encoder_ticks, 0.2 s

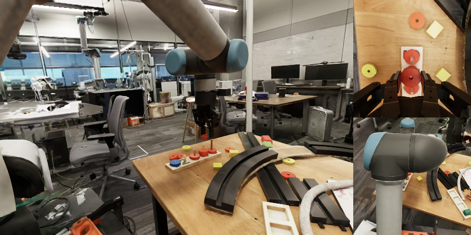R joints -171 -60 89 -119 -90 13, 630 233 96, 1 0 -100, -8 -100 0, 33. Camera 162 -228 302, 58 79 -22, 80 -60 -5
100,1366,3056,691,1023,2200,33

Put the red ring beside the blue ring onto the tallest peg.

92,1401,3006,711,1023,2193,17
